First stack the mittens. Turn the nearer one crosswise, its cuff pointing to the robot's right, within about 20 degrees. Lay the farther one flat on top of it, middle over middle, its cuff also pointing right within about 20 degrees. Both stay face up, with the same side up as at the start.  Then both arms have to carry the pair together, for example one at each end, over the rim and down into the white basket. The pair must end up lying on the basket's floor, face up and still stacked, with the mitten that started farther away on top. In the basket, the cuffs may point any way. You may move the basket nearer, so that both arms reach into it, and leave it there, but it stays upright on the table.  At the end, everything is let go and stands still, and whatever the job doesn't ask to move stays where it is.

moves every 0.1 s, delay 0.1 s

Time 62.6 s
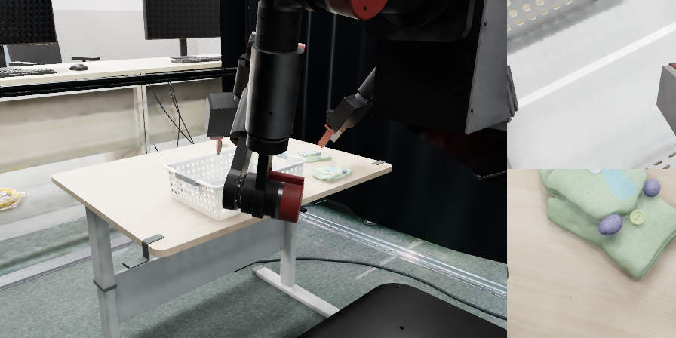C518 R555591585450582528548500588070e648565541 L491575511487580559597500523062e496564417

R499499519500467501500 L518498513501510500500
R499499519500468501500 L514499510500508500505
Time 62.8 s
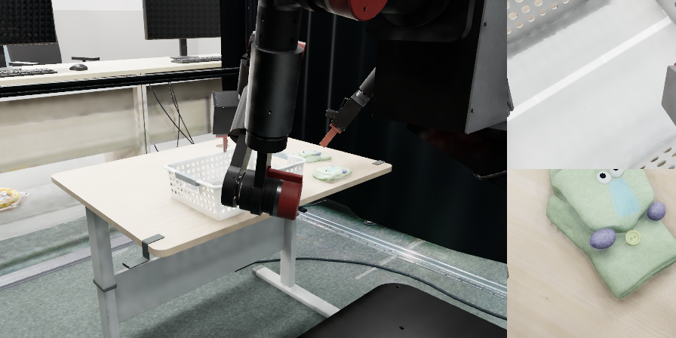C518 R555591588446582518530499595070e650563547 L493575513490579560599500517065e496564418

R499499517500470501500 L512499509500507500500
R499498513499477500500 L509499507501506500500
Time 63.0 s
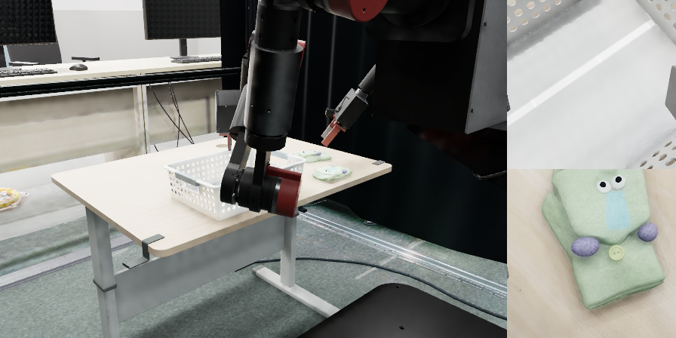C518 R554591592443582505507499600070e651560554 L496575515494579561599500511068e495563419

R499498510499484500500 L507499505501504500500
R499498505500492500500 L504499503e506501503
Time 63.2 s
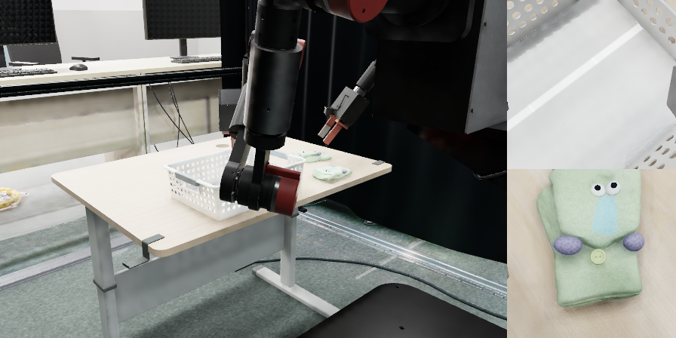C518 R554591594443582495491500600070e650556559 L498574517496579561600499507069e495563420

L501499501e506501502
hold
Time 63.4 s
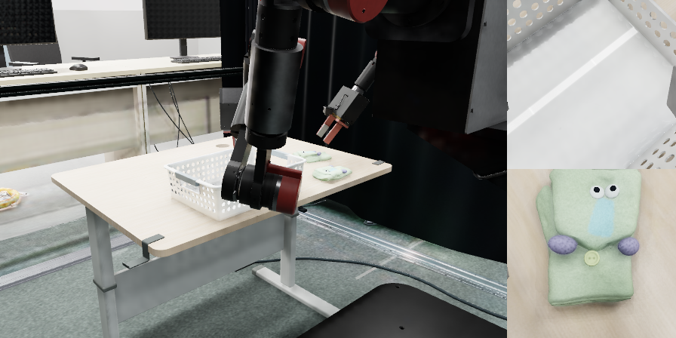C518 R554591595443582493487499599070e649555560 L499574518497578562600500506069e496563420

hold
hold
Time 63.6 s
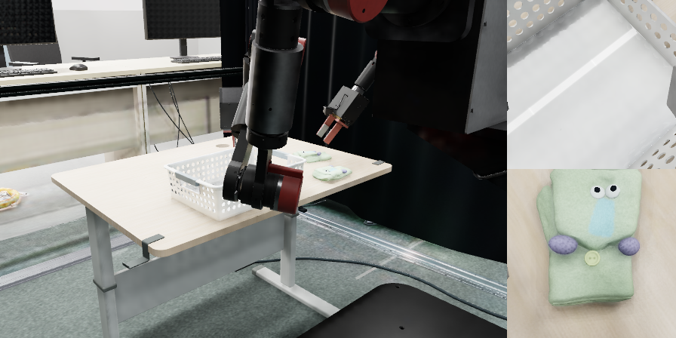C518 R554591595443582493487499599070e649555560 L499574518497578562600500506069e496563420

R504512500500501500500
R508523499500502500500
R505529498
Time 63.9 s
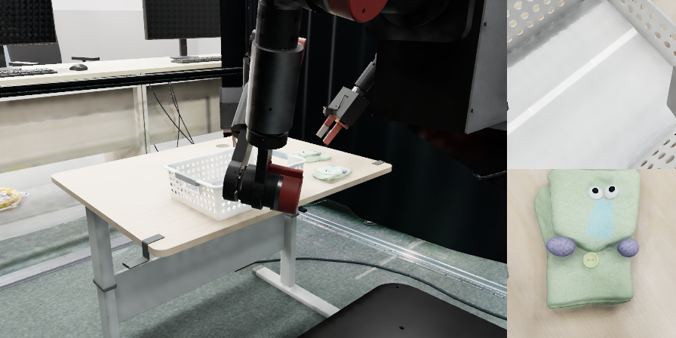C518 R555595595443582493488500599070e650556559 L499574518497578562600500506069e496563420

R501529500
R500523500
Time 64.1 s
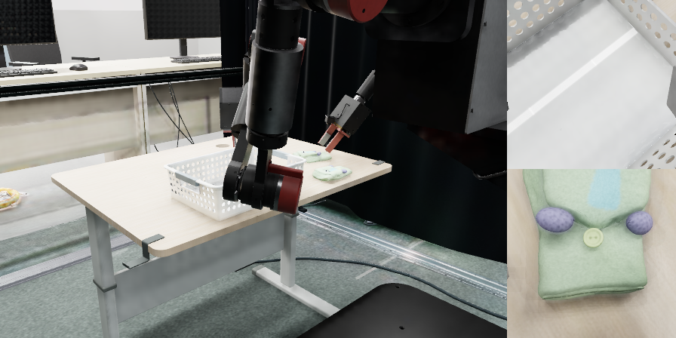C518 R556599595443582494489499599070e651557557 L499574518497578562600500506069e496563420

R499516499
R499508500
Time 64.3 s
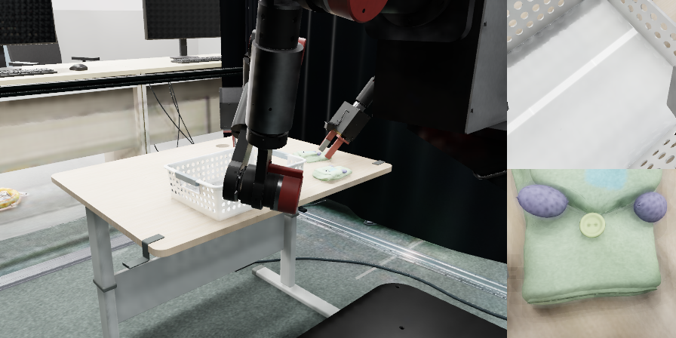C518 R555604595443582494489500599070e651558556 L499574518497578562600500506069e496563420

R499502500
hold
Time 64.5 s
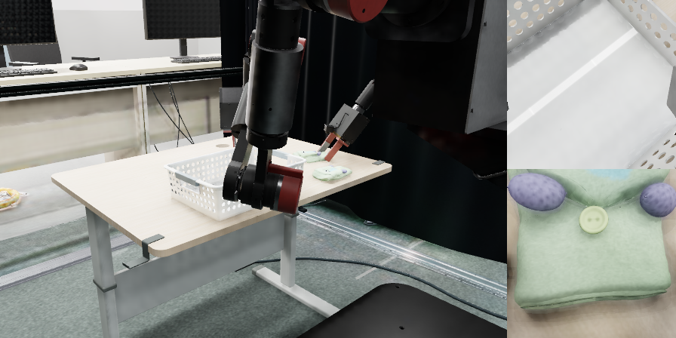C518 R555605595443582494489500599070e651558556 L499574518497578562600500506069e496563420

hold
hold
R500500500500501500460
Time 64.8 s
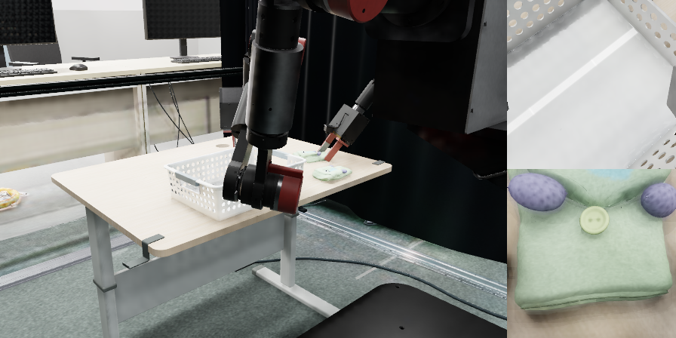C518 R555605595443582494489500599070e651558556 L499574518497578562600500506069e496563420

R500500500500501500460
R500500500500500500460
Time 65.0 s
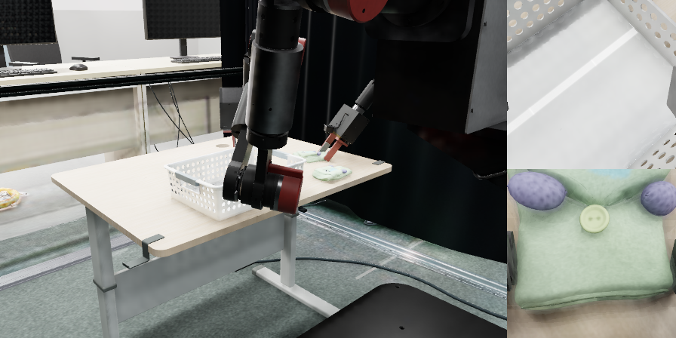C518 R555605595443582494489500599056e651558556 L499574518497578562600500506069e496563420

R500500500500500500460
R500500500500500500460
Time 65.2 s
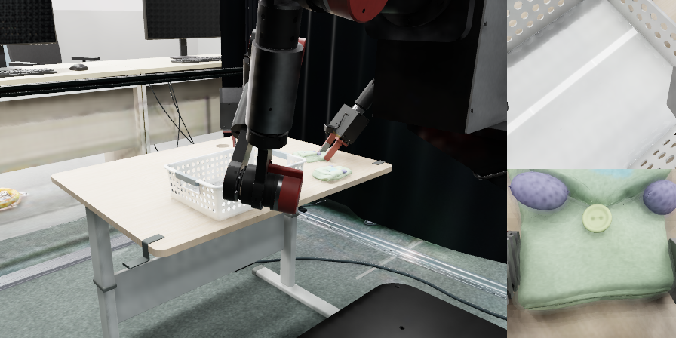C518 R555605595443582494489500599056e651558556 L499574518497578562600500506069e496563420

R500500500500500500460
R500488500 L510501505500507500500
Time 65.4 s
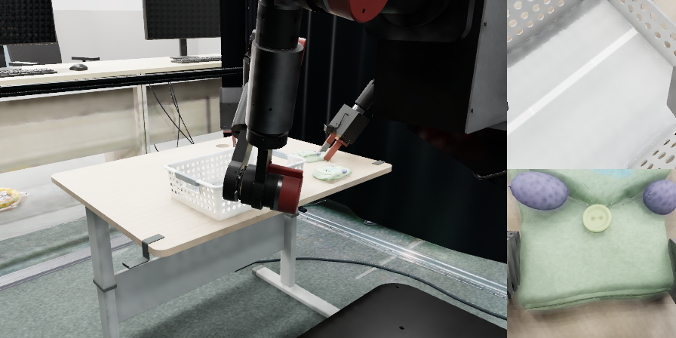C518 R555605595443582494489500599056e651558556 L499574518497578562600500506069e496563420

R500475499 L520501510500513500500
R502467486500493500490 L534501516501521500500
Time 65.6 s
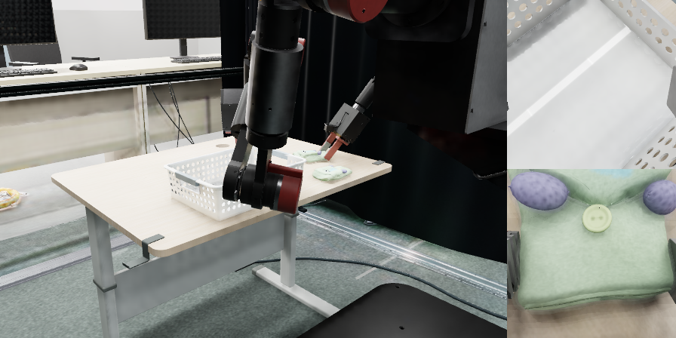C518 R555601594443582494489500599056e651558557 L503575520503579561600500496069e495562421

R505465473500487500490 L543501521502528500500
R507480456500478500490 L547501522501530499500
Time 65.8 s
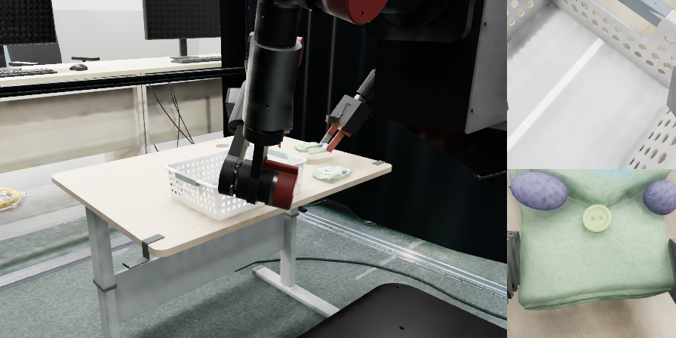C518 R557593589444582488480500598056e651557558 L512575524515578561597500475069e493560424

R509494443500472500490 L548500523501531499500
R509500440500471500490 L550501525502531499500
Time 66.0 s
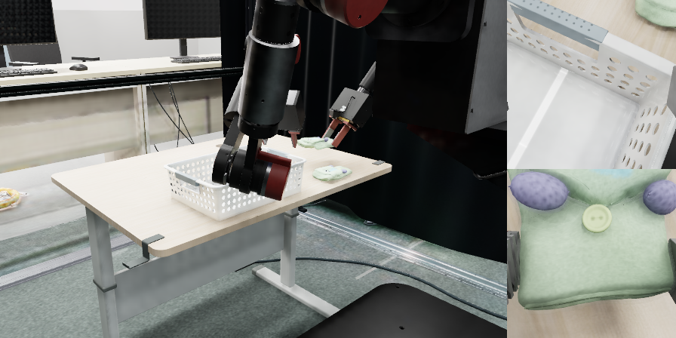C518 R558591581446582480465499594056e651557558 L520576528526578557591500459069e492557428

R509503441500472500490 L552502526501530498500
R507511459499481500490 L549508528501522498500
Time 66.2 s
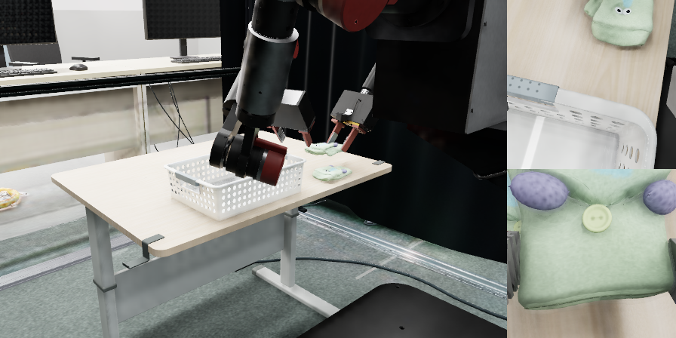C518 R561592569451582470446499584056e652558557 L530577534539577550579500439069e491553435

R504519477499489500490 L545513529502515497500
R501519490500495500490 L532514521502508498500
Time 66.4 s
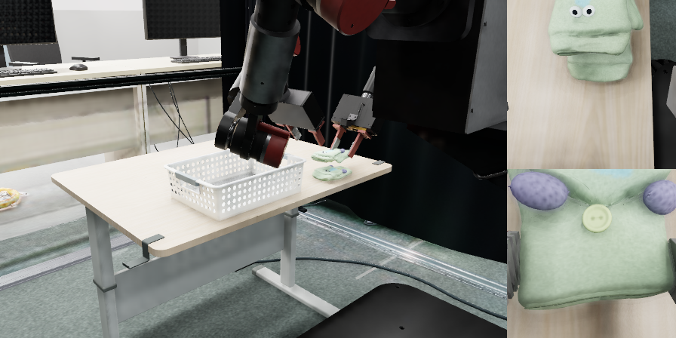C518 R563595560456582463435499576056e652559555 L542580542549575544567499426069e494548443

R500515497 L521512515501502498500
R500508500 L510506508e513502503
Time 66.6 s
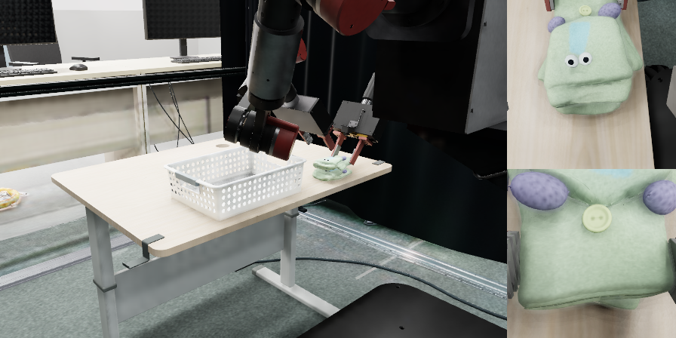C518 R563598559457582462434499575056e652560554 L546582544550575543566500425069e497546445

R500502500 L503501502e508503500
hold
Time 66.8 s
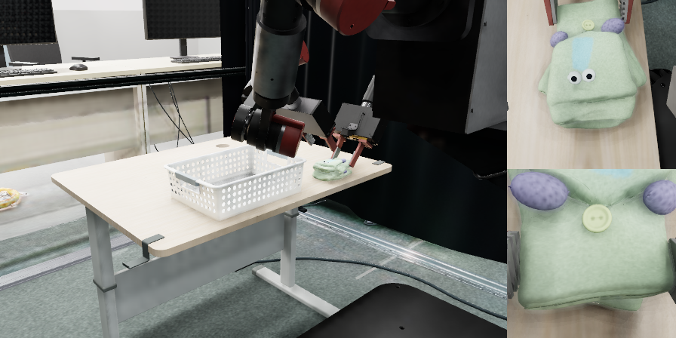C518 R563599559456582462434499575056e652560554 L547583546551574544566500425069e499546446

hold
hold
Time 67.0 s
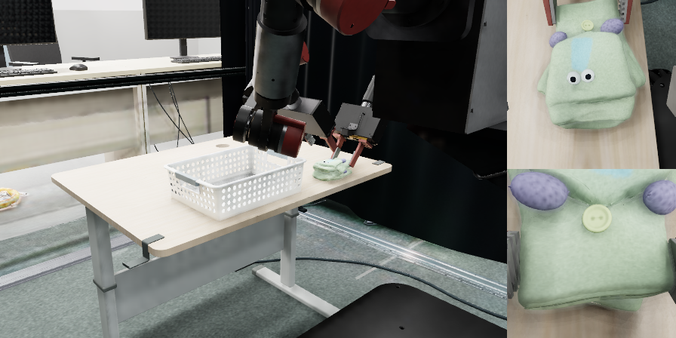C518 R563599559456582462434499575056e652560554 L547583546551574544566500425069e500547446

R501500500500500500515
R500501500500500500515
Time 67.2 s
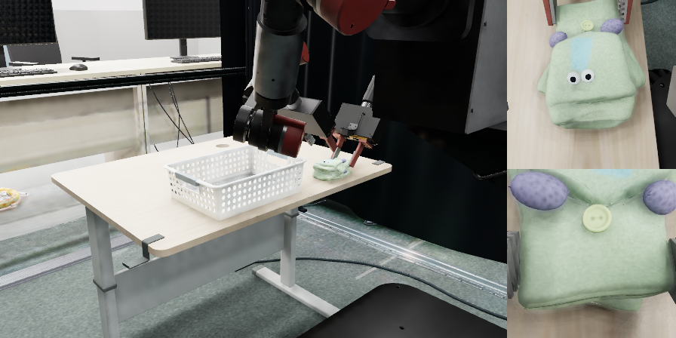C518 R563599559456582462434499575057e652560554 L547583546551574544566500425069e500547446

R500500500500500500512
hold
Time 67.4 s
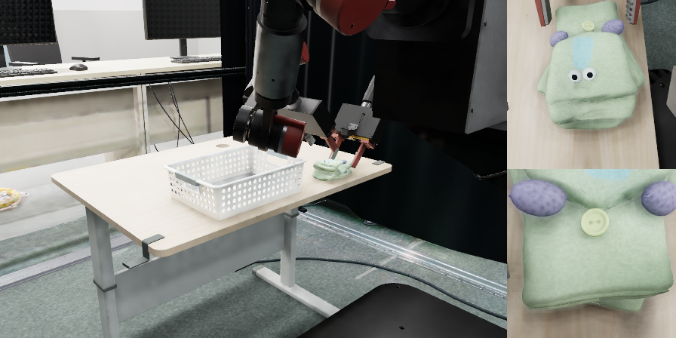C518 R563599559457582462434499575070e652560554 L547583546551574544566500425069e500547446

hold
hold
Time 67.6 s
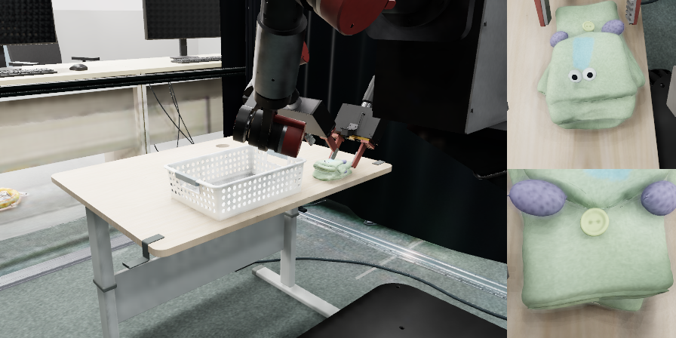C518 R563599559457582462434499575070e652560554 L547583546551574544566500425069e500546446

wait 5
R500504500501500499500 L498514498497500505500
R500507500502500498500 L497527496493500510500
R500507500502500498500 L499535497491500511500
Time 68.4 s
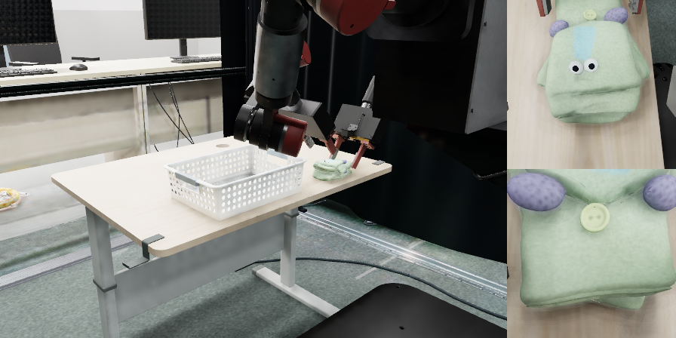C518 R563600559457582463434499575070e652560554 L547587545547578541566500425069e501546447

R500507500502500498500 L500538499492500510500
R500507501502500497500 L504531502495499506500e519496507
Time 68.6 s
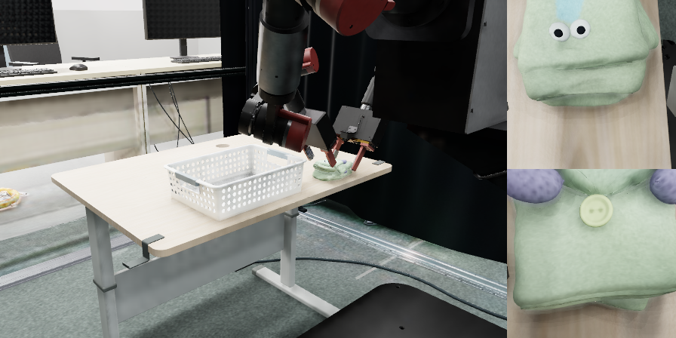C518 R563602559459584465433499575070e652560553 L547597544540585534566499425069e504544450

R501507501502500497500 L507522506e518499504
R501507500 L508516506
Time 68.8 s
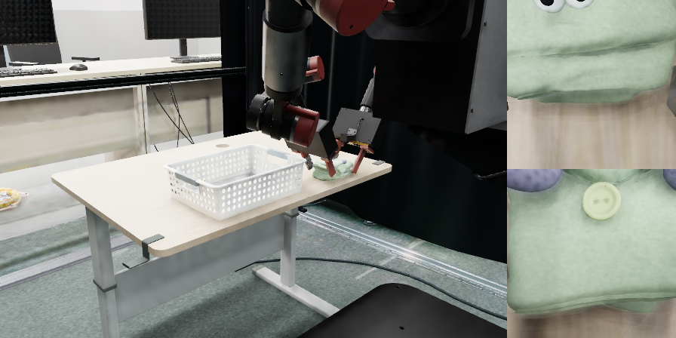C518 R563604559460585465433499574070e652560553 L547601545538587533566500425069e506543451

R500507500501500498500 L505513504
R500504500 L503506502
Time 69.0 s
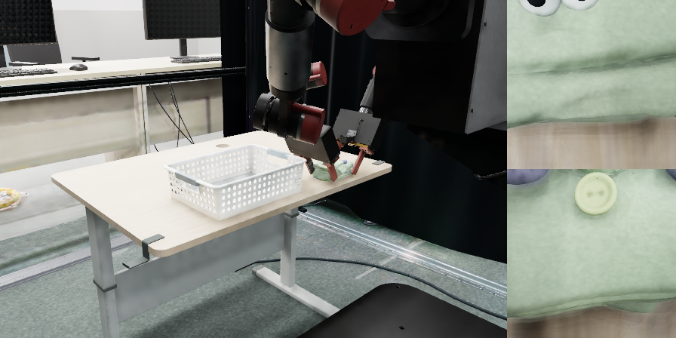C518 R563605559461586466433499575070e651560553 L548604546537587533566500425069e509542452

hold
hold
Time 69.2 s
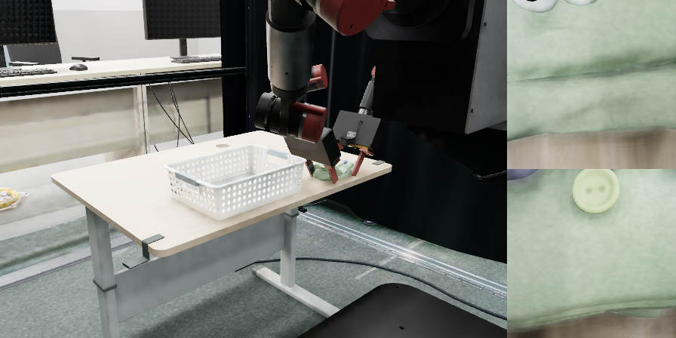C518 R563606559462586466433500574070e651560553 L549605547537587533566500425069e509542452

hold
R500500500500500500460 L500500500500500500460
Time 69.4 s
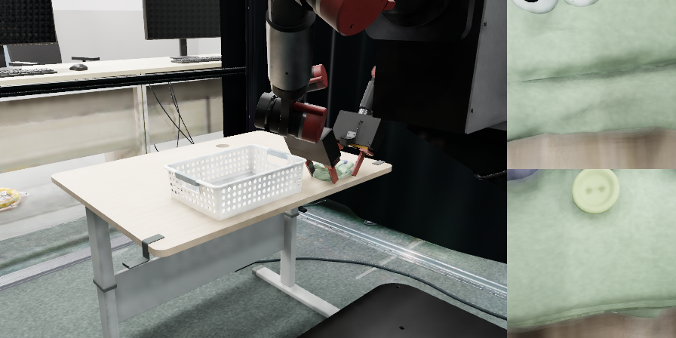C518 R563606559462586466433500574070e651560553 L549605547537587533566500425069e509542452

R500500500500500500460 L500500500500500500460
R500500500500500500460 L500500500500500500460
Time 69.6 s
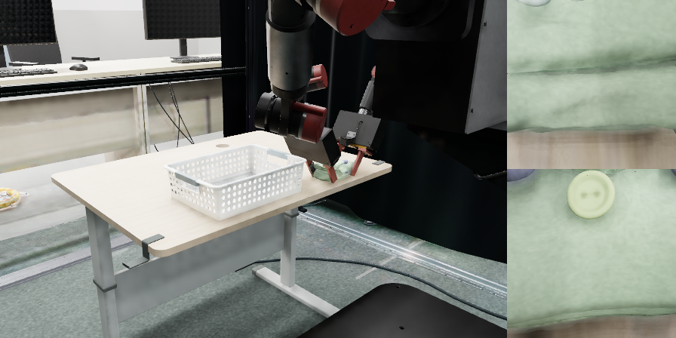C518 R563606559462586466433500574058e651560553 L549605547537587533566500425060e509542452

R500500500500500500460 L500500500500500500460
R500500500500500500460 L500500500500500500460
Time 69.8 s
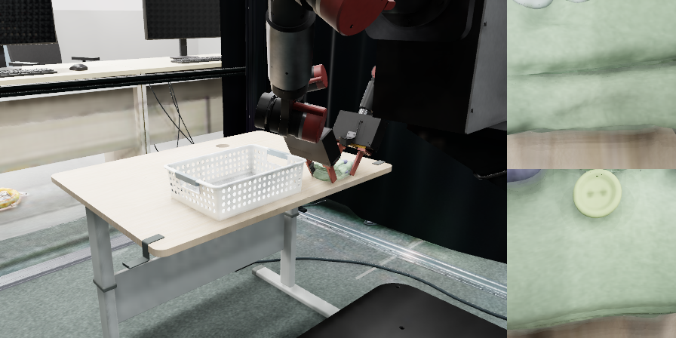C518 R563606559462586466433500574055e651560553 L549605547537587533566500425060e509542452

R500500500500500500460
R500489500 L500489500
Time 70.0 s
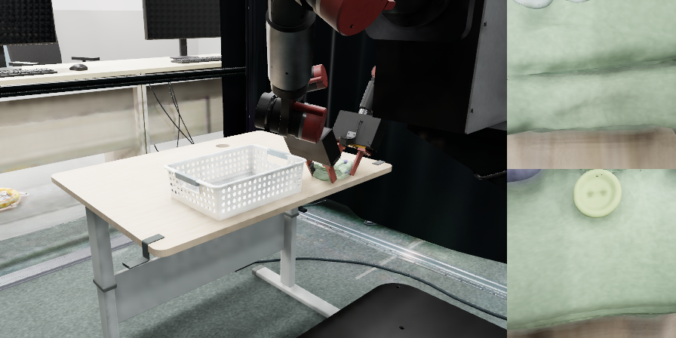C518 R563606559462586466433500574055e651560553 L549605547537587533566500425060e509542452

R500478500 L500478500
R499465500 L500464500
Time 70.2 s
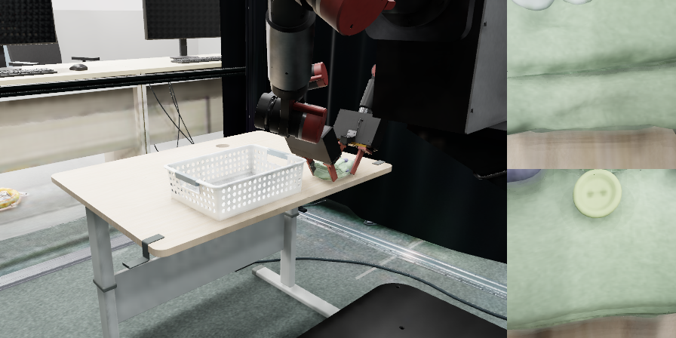C518 R564602559463587466433500574055e650559554 L549601546538587533566499425060e509542452

R499455501 L500455500
R495452499 L495453499
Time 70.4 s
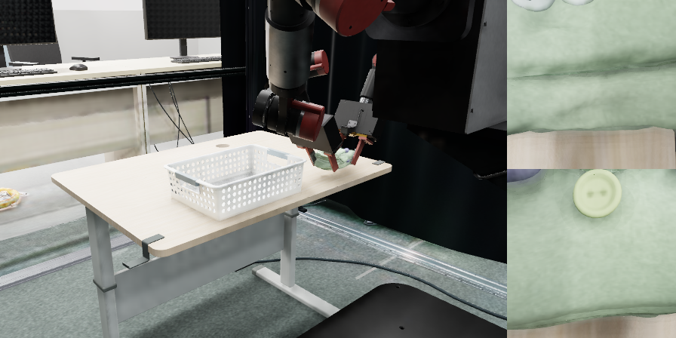C518 R564595559463587466433501574055e648558556 L549595546538587533567499425060e508541453

R491452496 L491453497
R474465489 L475464489
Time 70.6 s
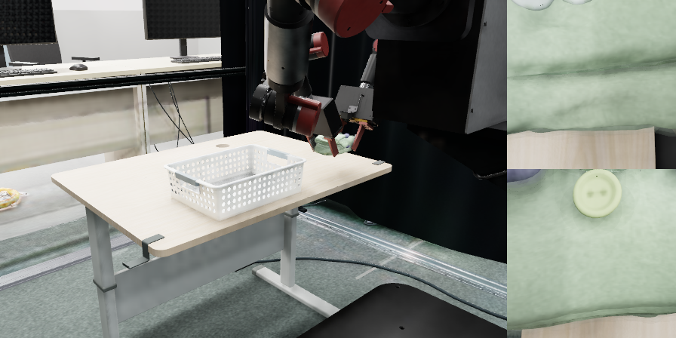C518 R562582558463587466433501574055e643555559 L548582546538587533566499425060e505538454

R460477482 L460476482
R451489477 L452490477
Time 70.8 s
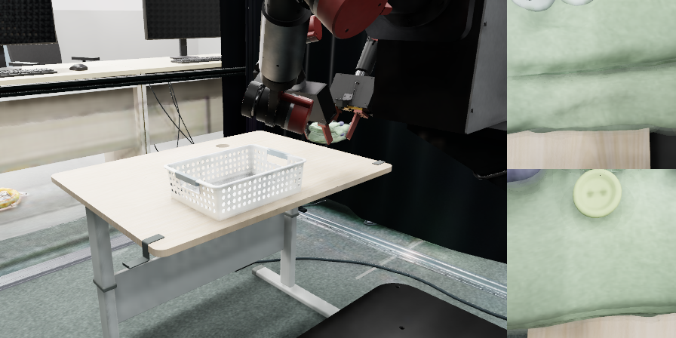C518 R556578555463586466433500575055e637553559 L542577543538587533567500425060e502538453

R448496475 L448498476
R447499474 L448501475
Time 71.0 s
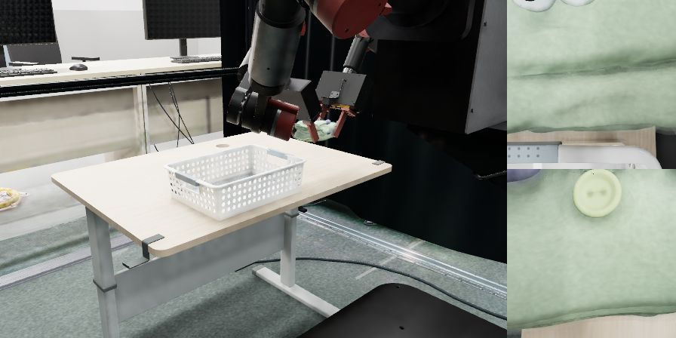C518 R543576549462586467433500575055e627550556 L529575536538587533566500425060e494541448

R447499474 L447501475
R447499474 L447501475
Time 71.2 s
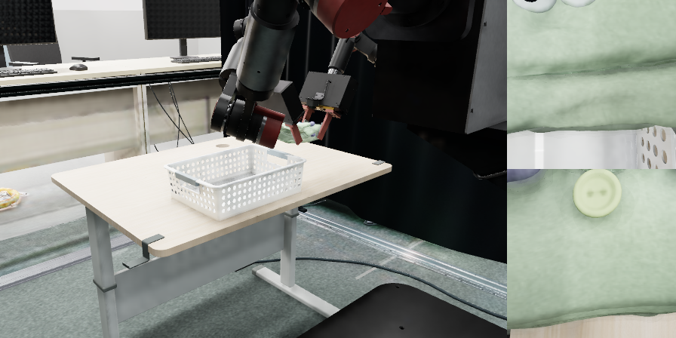C518 R535576544463586467433500575055e621548554 L521575532538587533566500425060e489542445

R447499474 L447500475
R447499474 L448500475e477505478
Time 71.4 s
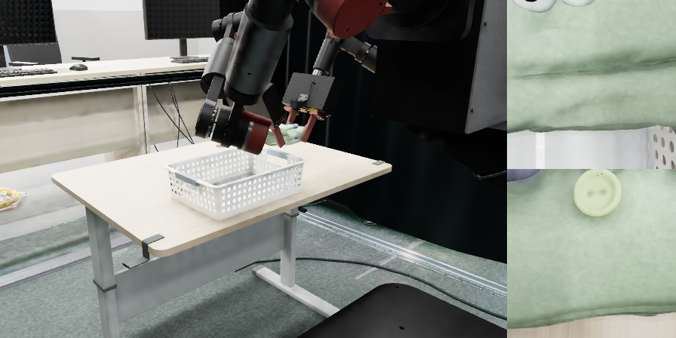C518 R521576537463586467433500575055e610543549 L507576525538587533566500425060e482544438

R447499474 L448501475e478503478
R453511476 L453514478
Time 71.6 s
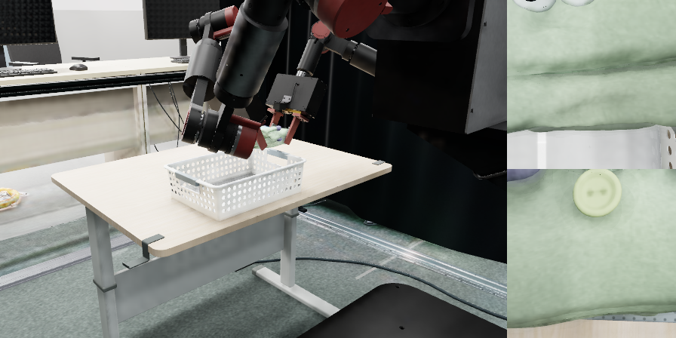C518 R513577533463586467434500575055e605540546 L499576520538587533566500425060e478544435

R459523479 L460524481
R477533487e486495479 L477535488
